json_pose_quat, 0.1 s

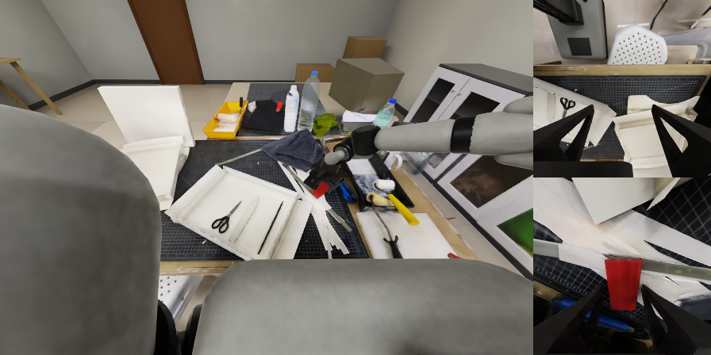R 473 -149 17, 0 0 -100, 75 66 0, 57. L 226 408 155, 1 0 -100, 0 100 0, 89. Base. Camera 64 61 488, 70 0 -71, 0 -100 0
{"right": {"position": [0.473, -0.149, 0.017], "rotation": [0.001, -0.413, -0.911, -0.001], "gripper": 0.057}, "left": {"position": [0.226, 0.408, 0.155], "rotation": [0.005, -0.002, 1.000, -0.001], "gripper": 0.089}, "base": [0.000, 0.000, 0.000]}

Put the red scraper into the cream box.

{"right": {"position": [0.474, -0.149, 0.017], "rotation": [0.000, -0.412, -0.911, 0.000], "gripper": 0.052}, "left": {"rotation": [0.005, -0.001, 1.000, -0.002]}}
